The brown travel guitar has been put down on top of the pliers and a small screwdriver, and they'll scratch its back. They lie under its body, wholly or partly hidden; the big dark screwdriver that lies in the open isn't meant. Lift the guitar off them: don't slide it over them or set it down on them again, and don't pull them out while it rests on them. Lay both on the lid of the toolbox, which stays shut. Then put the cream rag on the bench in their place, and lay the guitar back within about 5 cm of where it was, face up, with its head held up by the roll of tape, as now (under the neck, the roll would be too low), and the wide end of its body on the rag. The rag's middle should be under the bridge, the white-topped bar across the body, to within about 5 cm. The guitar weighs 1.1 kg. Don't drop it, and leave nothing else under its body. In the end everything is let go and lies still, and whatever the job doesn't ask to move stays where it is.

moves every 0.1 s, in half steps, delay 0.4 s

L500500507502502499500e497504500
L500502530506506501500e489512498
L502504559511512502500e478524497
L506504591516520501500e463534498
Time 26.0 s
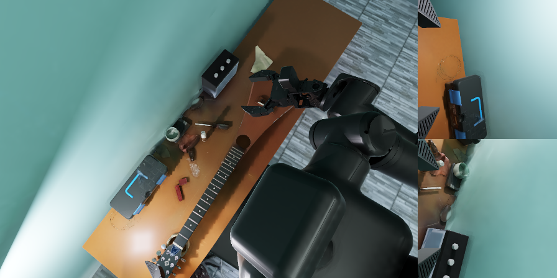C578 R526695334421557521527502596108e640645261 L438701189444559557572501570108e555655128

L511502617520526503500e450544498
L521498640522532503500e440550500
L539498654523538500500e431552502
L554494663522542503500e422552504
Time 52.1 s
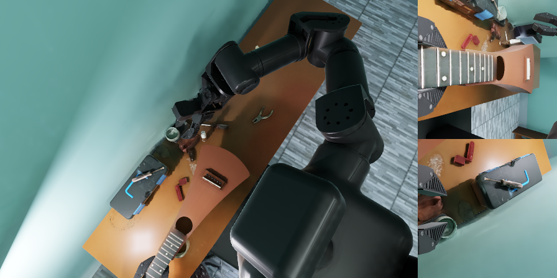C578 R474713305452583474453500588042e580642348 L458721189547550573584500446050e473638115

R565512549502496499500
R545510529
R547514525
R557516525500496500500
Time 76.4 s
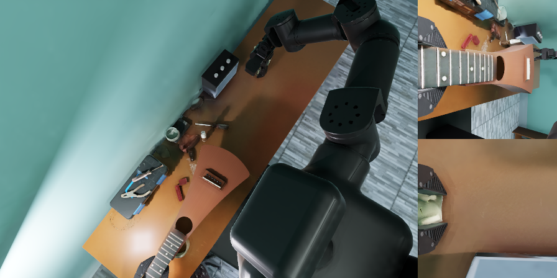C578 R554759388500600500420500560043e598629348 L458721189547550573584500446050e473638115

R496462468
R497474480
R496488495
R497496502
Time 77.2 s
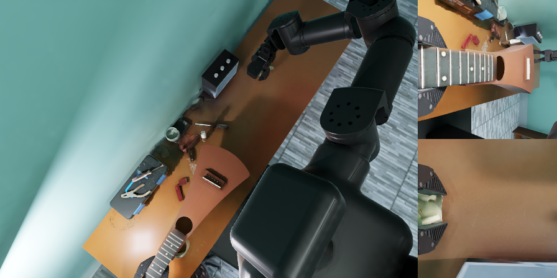C578 R554753382500600499420501560042e603623346 L458721189547550573584500446050e473638115

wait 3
R499500473
R499500446
R496502422
R501506419
R502504423
R503504422
R502504420
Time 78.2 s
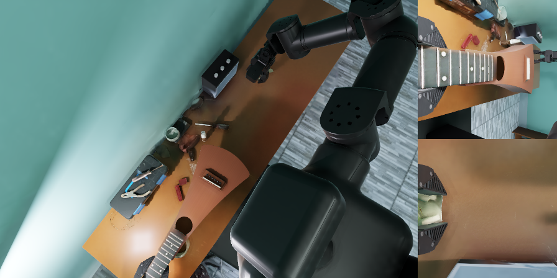C578 R553752376499600500420499560042e605622346 L458721189547550573584500446050e473638115

R502506420
R502504420
R504504419
R504504419
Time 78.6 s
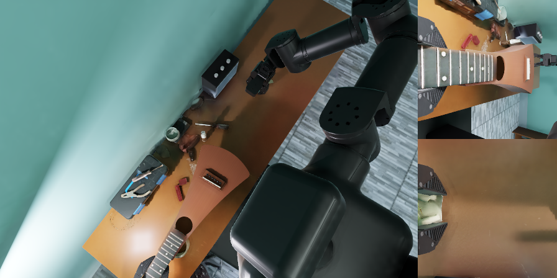C578 R552752362499600501420499560042e607620345 L458721189547550573584500446050e473638115

R502510420
R500514417
R502510440
R504512449
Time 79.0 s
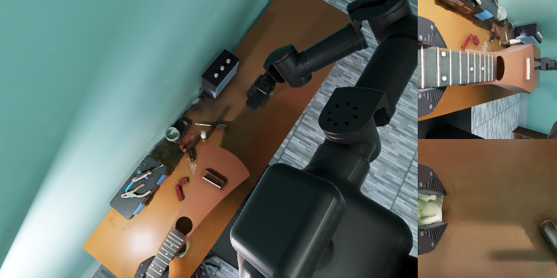C578 R552753348499600501420499560042e608620345 L458721189547550573584500446050e473638115

R502516453
R502520443
R502520450
R506514468499500498526
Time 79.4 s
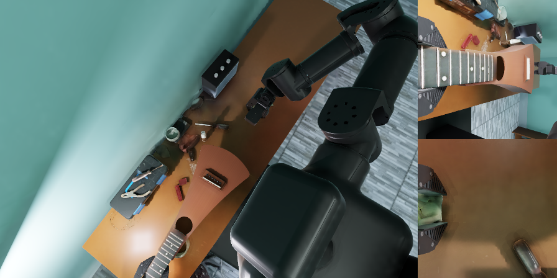C578 R551754336499600500420499560042e606623345 L458721189547550573584500446050e473638115

R504506482499500498526
R505502494499500498520
R505502494499500498508
R504502495
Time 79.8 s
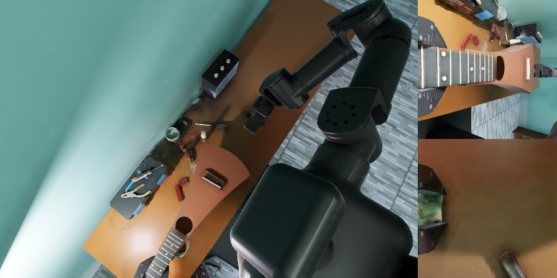C578 R551757329499600500420499560045e603626346 L458721189547550573584500446050e473638115

R504502495
R504502495
R502502496
R500484497
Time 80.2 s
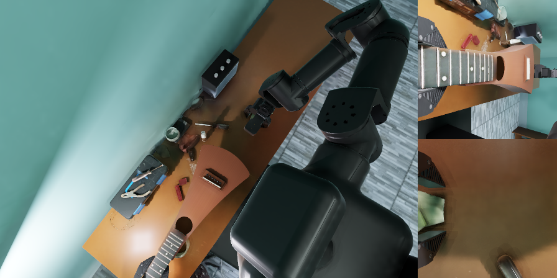C578 R551757328500600501420499560067e603627346 L458721189547550573584500446050e473638115

R499464498
R500440513
R503424523
R516424548502500503506
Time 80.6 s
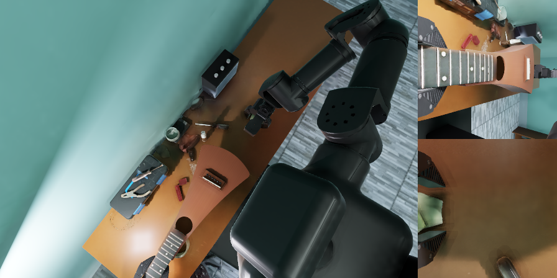C578 R552757327500600500420501560067e603626346 L458721189547550573584500446050e473638115

R524432565502500503506
R535440579503502500509e532408473
R536442581503502500506e521410474
R539452571503500498507
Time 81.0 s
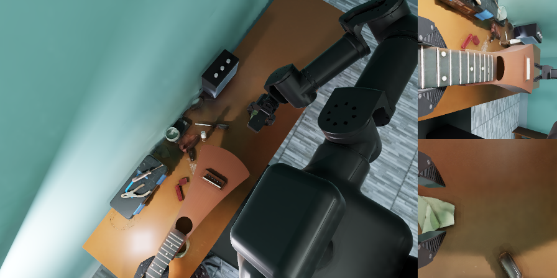C578 R554746328501600499420501559068e609618344 L458721189547550573584500446050e473638115

R535460559
R515478533
R505492519
R496498505
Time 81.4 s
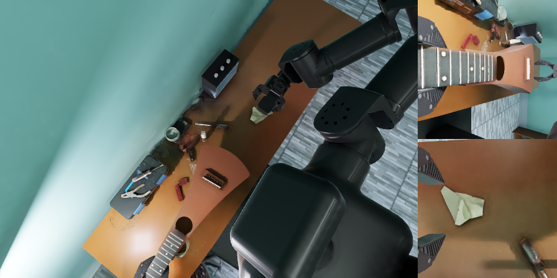C578 R559734341500600499419501559076e616603338 L458721189547550573584500446050e473638115

R496498505
R496498505
R498498504
hold
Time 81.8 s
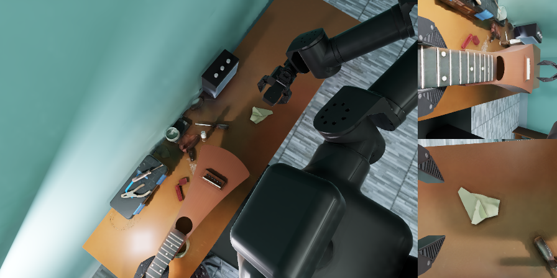C578 R563731346501600499420501560080e618598335 L458721189547550573584500446050e473638115

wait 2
R509494518 L507500512
R519490535 L515500523
R530486553503502500506 L530498540
R531484554503502500506 L540500550
R530486550502500499509 L548498556
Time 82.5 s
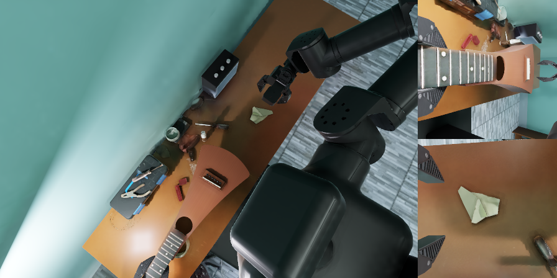C578 R563730347500600499420501559080e618597335 L458721190547550573584500446050e473637116

R527490542502500499506 L550498560
R522492536 L544496554
R523492533500502500505 L544496554
R523490533e493488500 L546496558
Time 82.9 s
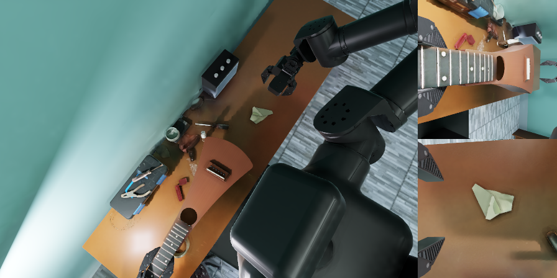C578 R567728355499600499420500560084e620594333 L464722198546550573584500446050e471634116

R524490535e491488502 L548494564
R517494522 L532492546
R517496522 L531492544
R518494524 L538496554
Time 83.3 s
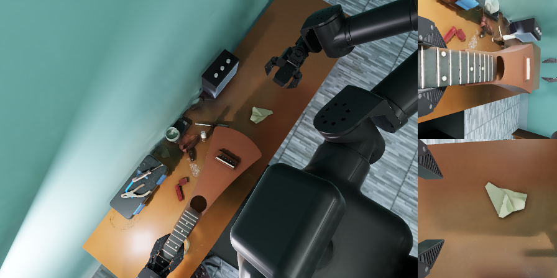C578 R571726362499600500420499560090e620593332 L472722209547551572584500446050e470634117

R523492533 L550494565
R517494522 L535490546
R517494522500500497507 L532490546
R518492527500500497507 L538496554
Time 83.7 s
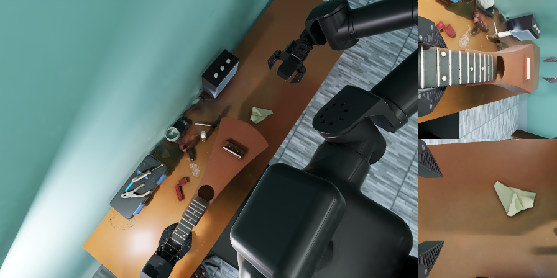C578 R574724367499600500420499560092e619592332 L479722218547551572584499446050e473638116

R519492535502500499505 L550492565
R513496520 L535488546
R513496520 L534490547
R517494525 L540494555
